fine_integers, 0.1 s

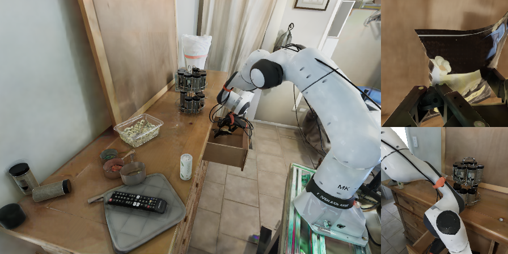R 513 -449 -180, 31 3 -95, 88 35 30, 54. Camera 238 597 515, 38 -76 -54, -88 -48 5
51306,-44866,-18014,16305,23735,2956,5420

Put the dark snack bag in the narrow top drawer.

51152,-45601,-19301,16579,23276,2903,5434
